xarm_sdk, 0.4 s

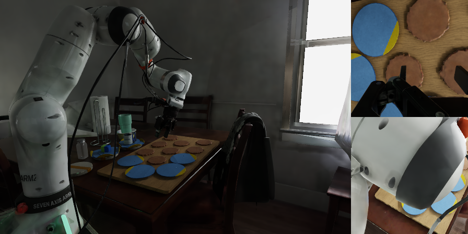R 551 168 116, -34 22 -91, 93 19 -30, 71. Camera -123 -622 437, 69 69 -21, 70 -71 -4
arm.set_servo_cartesian([550.7, 167.8, 116.0, -161.8, -15.7, 96.3])
arm.set_gripper_position(683)

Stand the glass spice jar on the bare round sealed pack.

arm.set_servo_cartesian([450.6, 265.4, 135.4, -175.4, -12.9, 130.5])
